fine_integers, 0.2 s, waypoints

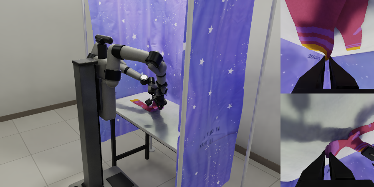R 349 -162 101, 23 23 -94, 23 93 28, 10. L 491 91 97, 33 46 -82, -82 57 -2, 10. Camera -733 -1428 823, 55 76 -34, 81 -58 0
34928,-16207,10111,3924,28860,3881,973,49136,9147,9695,-12082,22793,3520,1017

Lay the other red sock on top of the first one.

36125,-14789,10090,2356,29156,4173,0,48006,11957,10110,-12881,22461,4456,0
